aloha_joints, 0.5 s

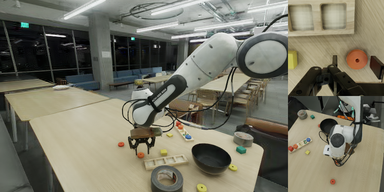R joints 15 35 -6 -101 3 136 45, 651 116 23, -2 0 -100, 61 79 -2, 56. Camera 189 554 508, 69 -68 -26, -71 -71 -1
[0.268, 0.608, -0.103, -1.763, 0.061, 2.366, 0.790, 0.67]

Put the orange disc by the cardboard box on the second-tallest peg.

[0.271, 0.632, -0.099, -1.756, 0.061, 2.402, 0.796, 0.67]
